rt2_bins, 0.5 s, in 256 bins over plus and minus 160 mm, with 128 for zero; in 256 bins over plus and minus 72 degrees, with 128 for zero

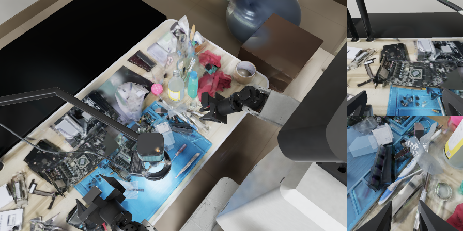R 382 -206 61, 57 41 -72, 61 -80 3, 31. L 454 249 166, 95 1 -32, 1 -100 -1, 89. Camera 186 186 941, 28 -32 -90, -75 -66 0

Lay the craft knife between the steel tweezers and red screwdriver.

0 132 107 120 130 127 104 163 128 128 128 128 128 128 3
